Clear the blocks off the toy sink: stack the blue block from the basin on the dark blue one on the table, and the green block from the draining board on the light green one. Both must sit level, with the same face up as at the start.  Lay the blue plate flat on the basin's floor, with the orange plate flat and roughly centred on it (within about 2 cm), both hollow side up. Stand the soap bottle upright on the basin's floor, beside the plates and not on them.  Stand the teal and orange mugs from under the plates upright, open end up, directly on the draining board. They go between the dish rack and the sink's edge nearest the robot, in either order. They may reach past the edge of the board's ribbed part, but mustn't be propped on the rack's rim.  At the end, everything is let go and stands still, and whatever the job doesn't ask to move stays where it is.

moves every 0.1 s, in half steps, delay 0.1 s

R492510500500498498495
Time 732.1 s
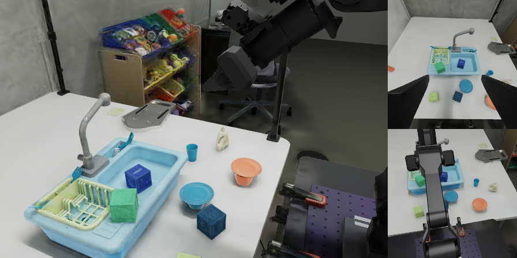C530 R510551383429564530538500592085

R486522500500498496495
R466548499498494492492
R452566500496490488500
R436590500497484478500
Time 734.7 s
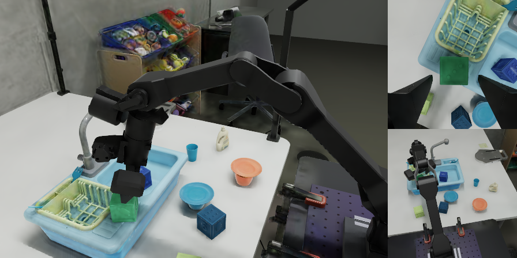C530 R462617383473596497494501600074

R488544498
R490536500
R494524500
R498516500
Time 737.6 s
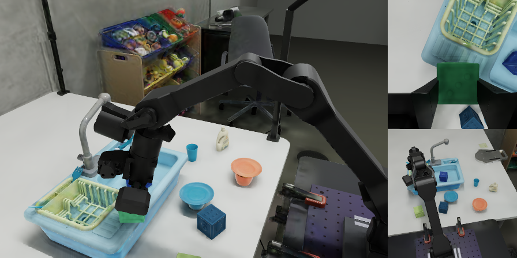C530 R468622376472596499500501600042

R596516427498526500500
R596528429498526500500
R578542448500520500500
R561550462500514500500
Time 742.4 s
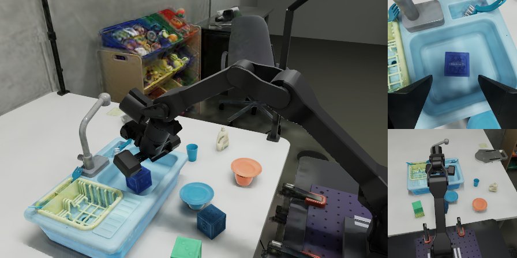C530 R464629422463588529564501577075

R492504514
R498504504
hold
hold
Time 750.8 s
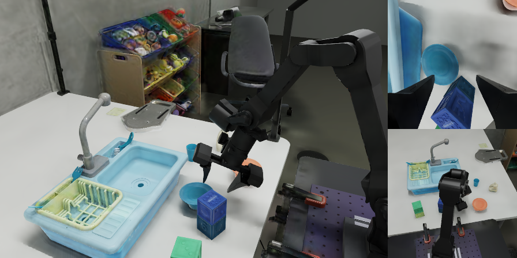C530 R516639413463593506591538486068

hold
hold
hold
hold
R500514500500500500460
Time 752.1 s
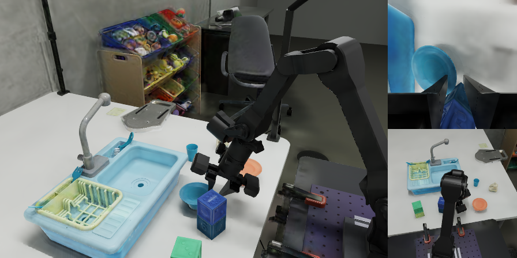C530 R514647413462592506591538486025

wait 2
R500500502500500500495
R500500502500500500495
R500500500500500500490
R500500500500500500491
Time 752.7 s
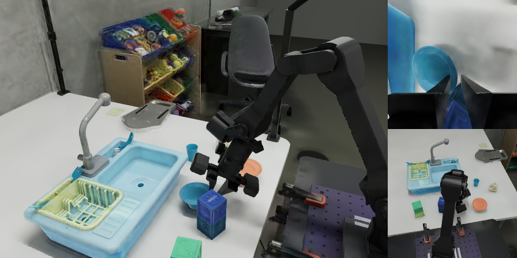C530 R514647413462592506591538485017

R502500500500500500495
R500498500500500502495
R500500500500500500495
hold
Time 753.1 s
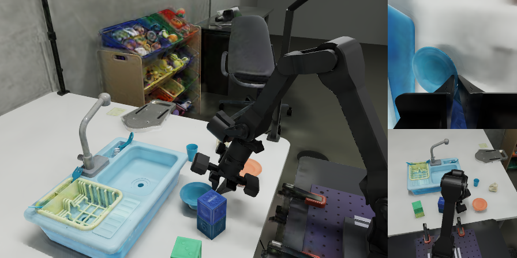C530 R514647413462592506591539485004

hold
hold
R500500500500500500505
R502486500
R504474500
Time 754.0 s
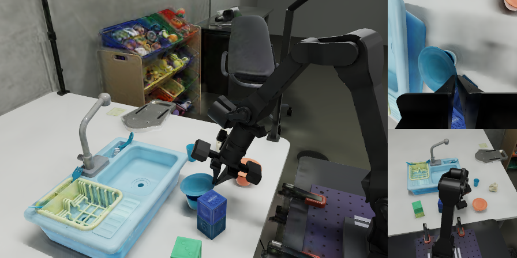C530 R514634413462592505591538485002

R442420508498512498500
R416452511498514496500
R383484516498518496500
R369502518498520496500
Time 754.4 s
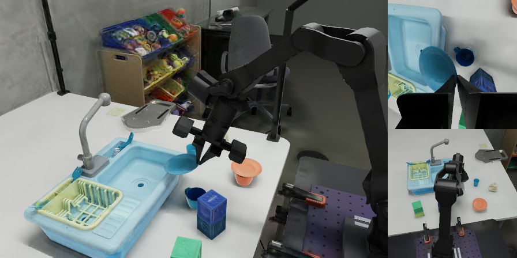C530 R501621415465593508590536477002

R365516520498520496500
R369522518498520496500
R401544515498516496500
R428560510500512496500
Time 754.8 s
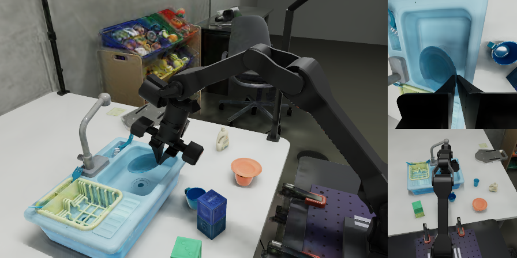C530 R478624418468594511588534466002

R462556505500506498500
R482538503
R494518502
R498506502
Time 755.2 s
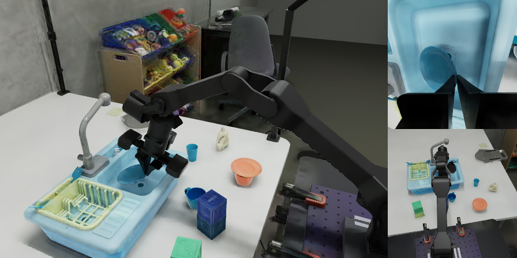C530 R468635420471595513587532462002

hold
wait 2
R498510500
R496520502
R496528502
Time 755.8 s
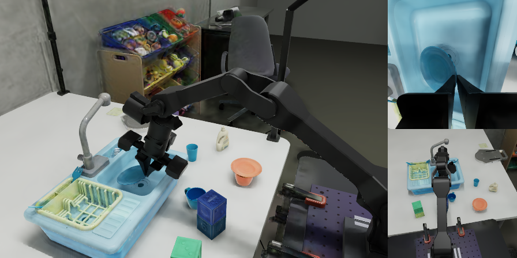C530 R468636420470595513587532462002

R498530502
R498524502
R500522500
R500514500
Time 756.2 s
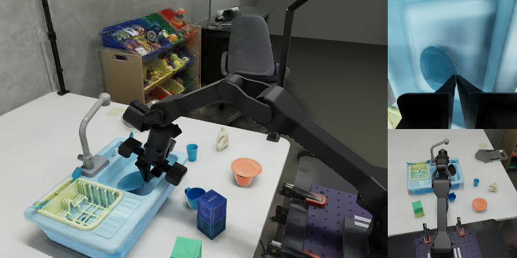C530 R468641420470595513587532462002

R498508500
R500504500
hold
hold
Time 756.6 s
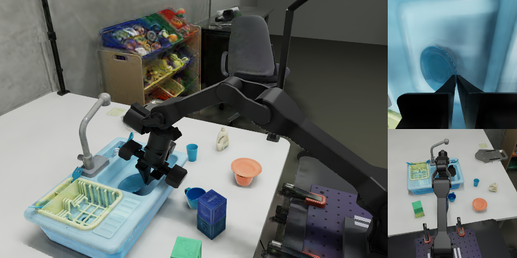C530 R468643420470595513587532462002

hold
R500500500500500500514
R500502500500500500514
R500498500500500500509
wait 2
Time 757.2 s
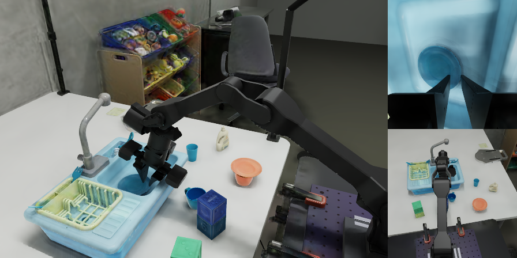C530 R468643420470595513587532462017

hold
hold
R500488500
R502474500
R512446504
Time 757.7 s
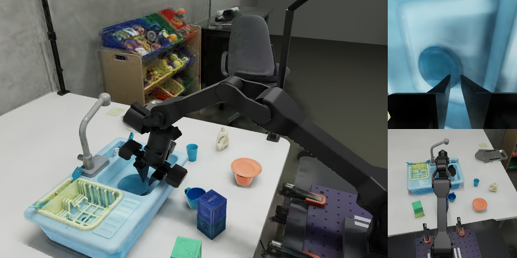C530 R468642420471595513587532462015

R522426509500496500500
R553436518500490500500
R579458525502484502500
R609488534500478502500
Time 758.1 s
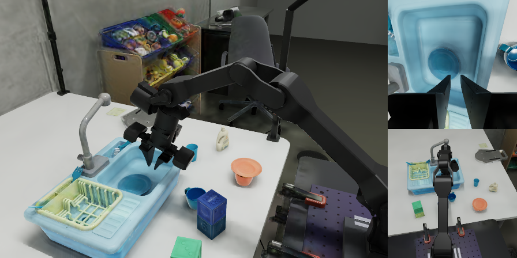C530 R475629422469595511588533466015

R623502538500476502500
R631510542502474502500
R631512540502472502500
R629512538502472502500
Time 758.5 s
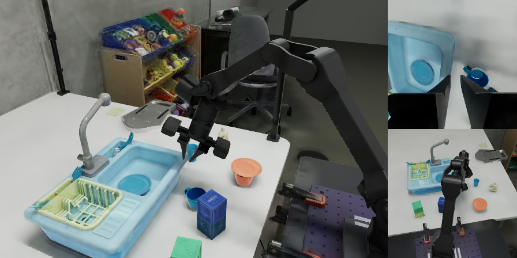C530 R499629430466594506592534481015

R629510538502472502500
R631510540502472502500
R629512540502472502500
R631514540500474502500
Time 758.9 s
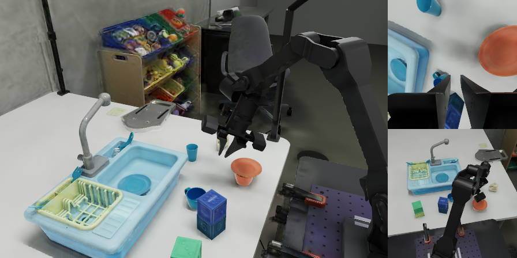C530 R525631438464593500593536499015

R629516538500474502500
R609526532500478502500
R589538527502484502500
R553536518500490502500
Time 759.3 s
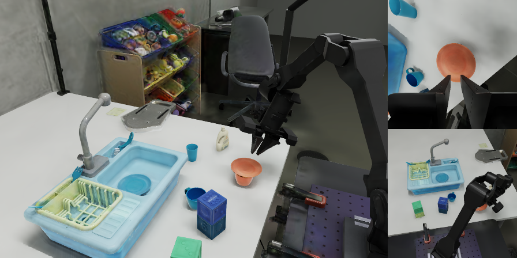C530 R549635446463593494591538514015

R530528509500494502500
R510512504
R504506500
hold
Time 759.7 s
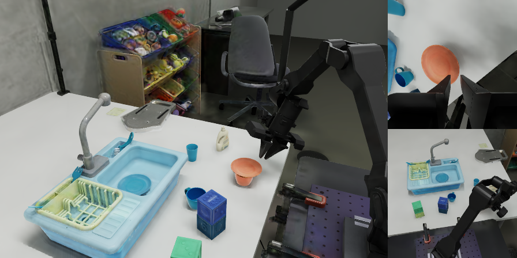C530 R554640448462592493591539517015

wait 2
R500510500500500500509
R500518500500500500509
R498528500500500500505
R496532498
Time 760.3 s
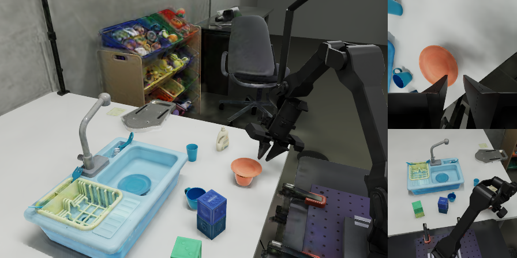C530 R554642448462592493591539517025

R494528498
R492522498
R494514500
R496508498
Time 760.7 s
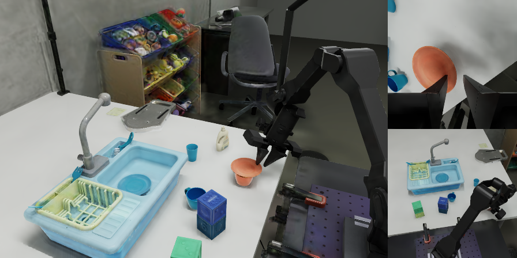C530 R553647447462592493590539517025

R498504498
hold
hold
hold
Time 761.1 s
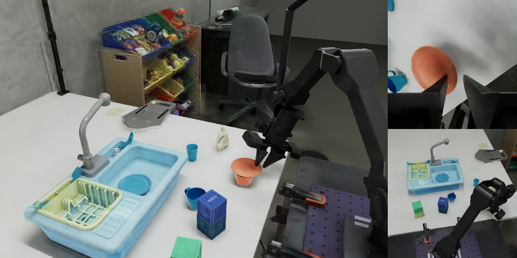C530 R553648447462592493590539517025

R500500502500500500495
R500500502500500500495
R500500500498500500490
R500500500500500500491
R500500500500500500492
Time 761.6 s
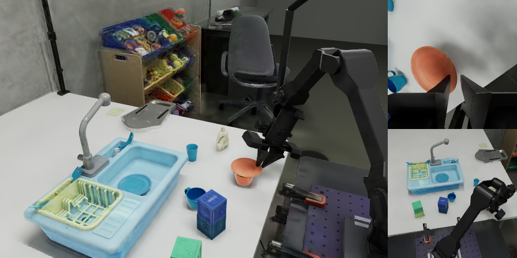C530 R553648447462592492590539517011

R500500498500500500495
R500498502500500500495
R500500498500500500495
hold
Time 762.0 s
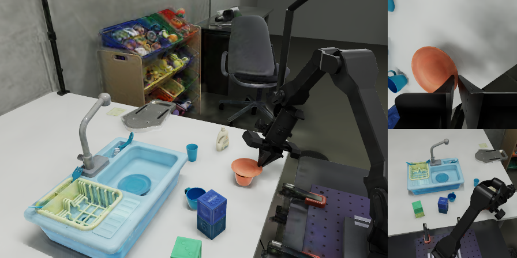C530 R553648447462592492590539517004

hold
R500502500498500498505
hold
hold
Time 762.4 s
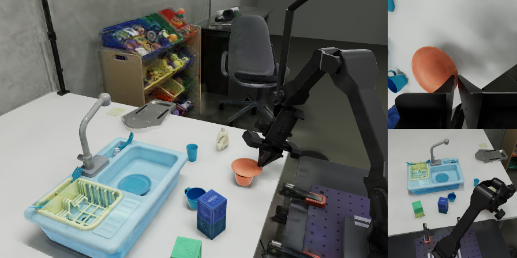C530 R553648447462592492590539517004

hold
hold
R500486500
R500472500
R500438500
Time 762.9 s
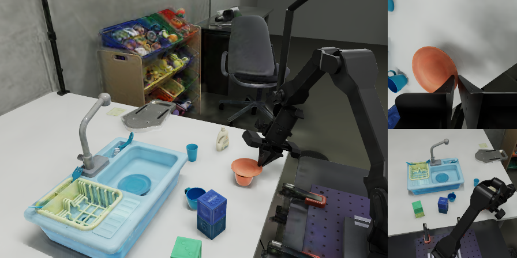C530 R553646447462592492591539517004

R498408502
R488386500502504502500
R478382495502508502505
R448412484500514502500
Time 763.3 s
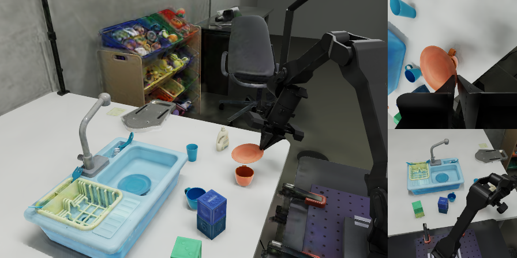C530 R551628447462592493591539516002

R421440475500518502500
R391476462498522502500
R373494458500524502500
R365502456500526502500
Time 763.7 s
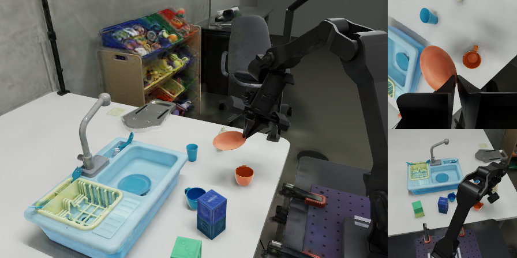C530 R534618441461592498592539504002

R365504458500528502500
R367504458498528502500
R367506458498528502500
R365504458500526504500
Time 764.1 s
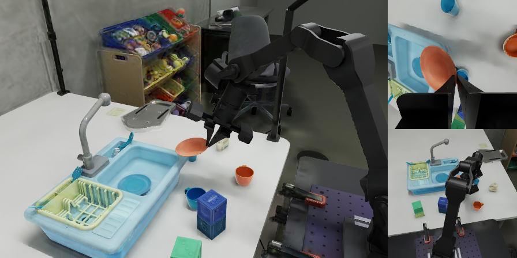C530 R507620433460592505591540486002

R365504458500526504500
R367510458500526502500
R371516460500524502500
R401538469498518502500
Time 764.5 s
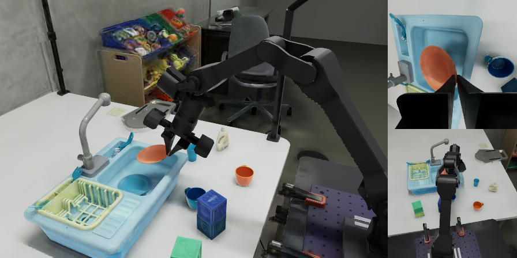C530 R480622424461591513586541471002

R429556478498514502500
R464552491500510500500
R482538495
R492516500
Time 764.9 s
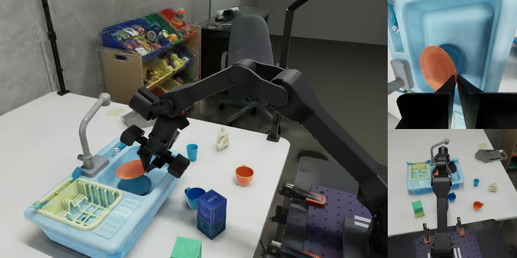C530 R468632419462591516583541463002

R498504502
hold
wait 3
R498508502
R498522502500500498500
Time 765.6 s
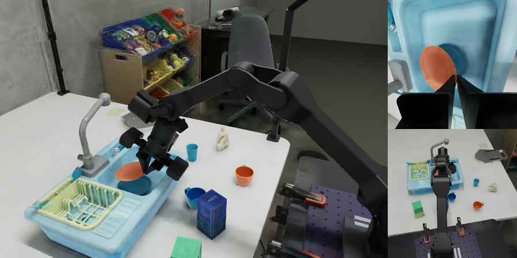C530 R468633420462591516583542463002

R498532502498500496500
R498536502498500494500
R500530502
R500524500
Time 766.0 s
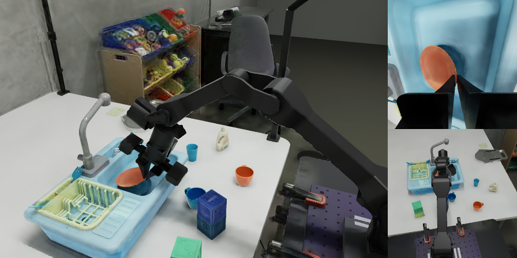C530 R467639420464592515584539463002

R500516500
R502512500
R500504500
hold
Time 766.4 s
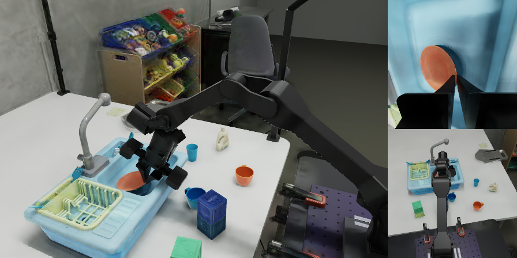C530 R467642420464592515584539463002

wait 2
R500502498498500500514
R502502500498500500514
R500500500500500500509
hold
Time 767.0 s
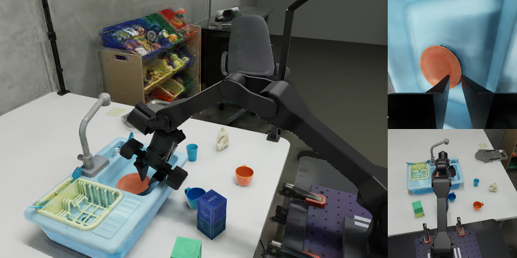C530 R467642420464592515584539462017

hold
hold
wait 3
R504488502
R506476504
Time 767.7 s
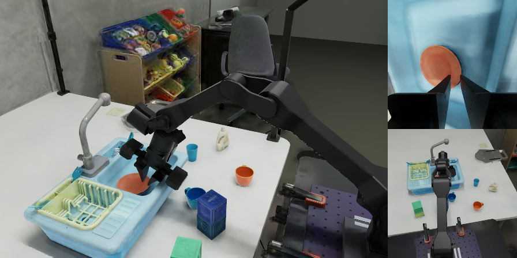C530 R467642420464592515584539463015

R517450517504494498500
R527432529508488496500
R552442554514478492500
R574460574520472491500
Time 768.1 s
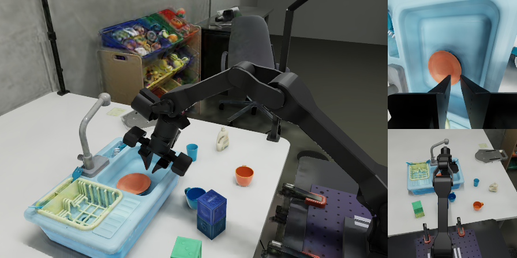C530 R472632424465592516587538469015

R589480587524466487500
R591488589524464487500
R589492587526460487500
R589490587526458487500
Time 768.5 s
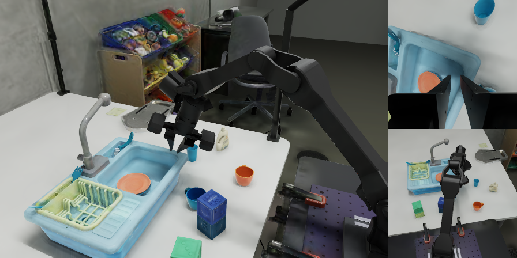C530 R489628441468592522594533496015

R587490589528458487500
R585490585528460487500
R587492587528460487500
R587490587526460487500
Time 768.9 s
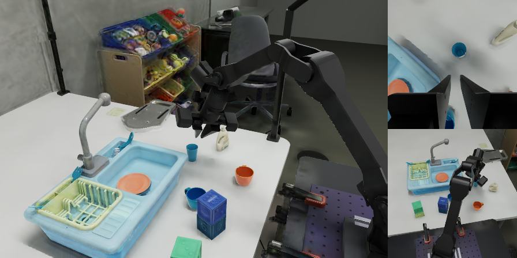C530 R506626459469590530593523529015

R589492591526462487500
R589494591526462487500
R571506584520468491500
R554518576516474493500
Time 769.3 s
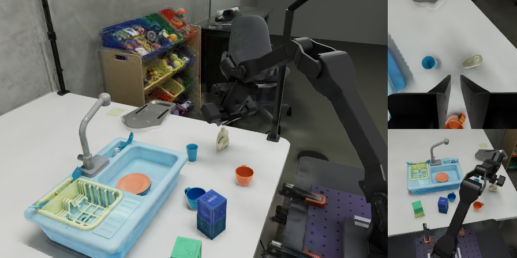C530 R522625474468588536585510553015

R530520553510486494500
R517518533506492496500
R504508514
R500502506
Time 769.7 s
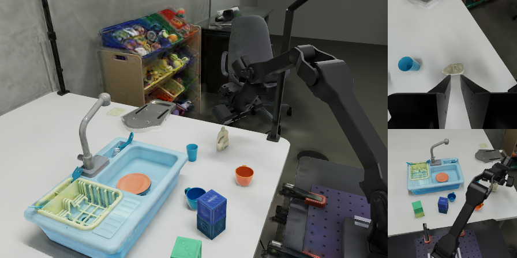C530 R530629486467586538577502563015

hold
hold
hold
hold
R494508506500500500540
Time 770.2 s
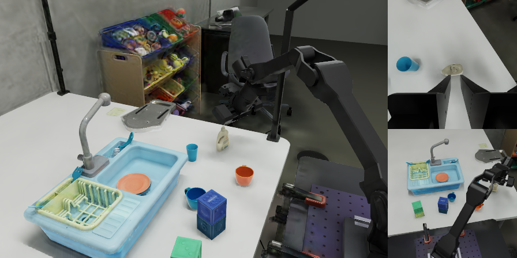C530 R530629486466586539577502564015

R490518510500500500540
R488530514500500500528
R485536518500500500507
R487532518
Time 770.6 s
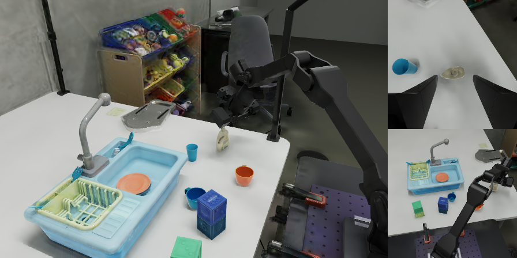C530 R528633488466586539577502564058

R490526514
R494516508
R496510506
R500506502
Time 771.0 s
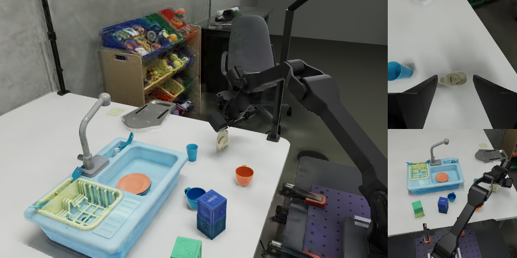C530 R526638490466586539577502564058

hold
hold
hold
hold
R500502500500500500460
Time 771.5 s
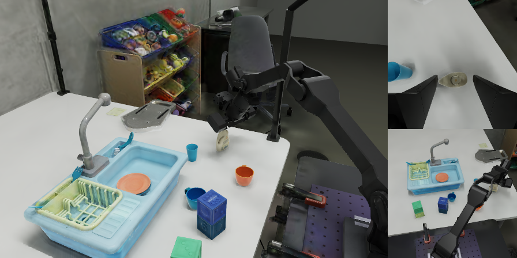C530 R526639491466586538577502564058

R500500500500500500460
R500500500500500500464
R500500500500500500486
R500500500500500500494
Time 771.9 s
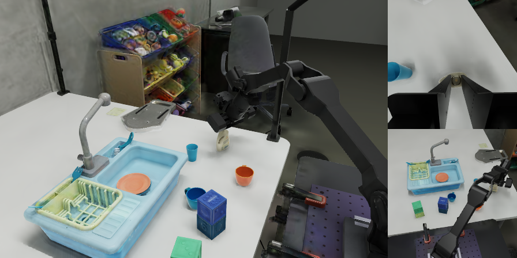C530 R526639491466586539577501564013

R500500500500500500495
R500498500500500500495
R500488500500500500504
R500474500
R498440500
R498414500502500502500
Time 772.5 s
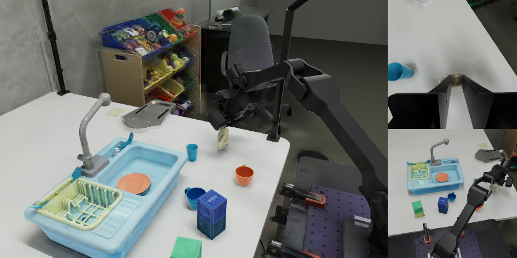C530 R526635490466586538577502564013

R490394490504496502500
R483390479502494502500
R458416451500490500500
R438444430498486500500
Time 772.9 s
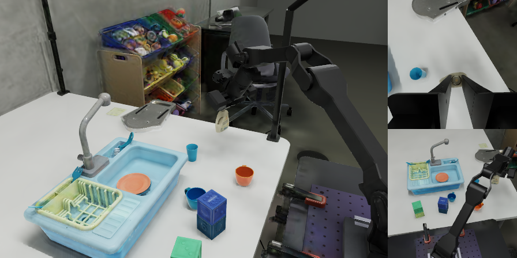C530 R523615488465585539575501566013

R419474409498482498500
R413486399498482498500
R411490395498482500500
R407492395498482500500
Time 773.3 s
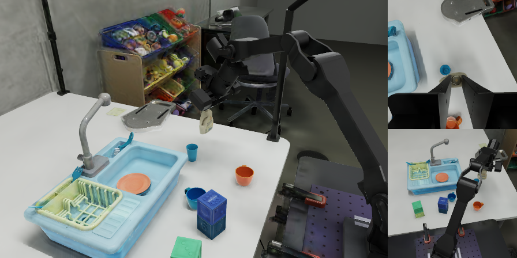C530 R507609470461586533567502575013

R409492397500482500500
R411492397500482500500
R413500399500482500500
R415506403500482500500
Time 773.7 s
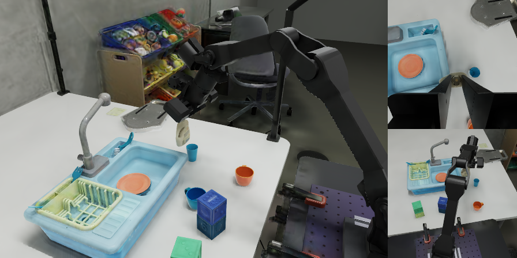C530 R491608452457586528558502582013

R436530426500486500500
R456550447500490500500
R479552475
R488538486
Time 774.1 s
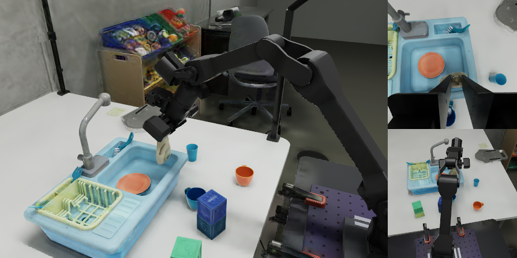C530 R477614436455586523549502587013

R494516496
hold
hold
hold
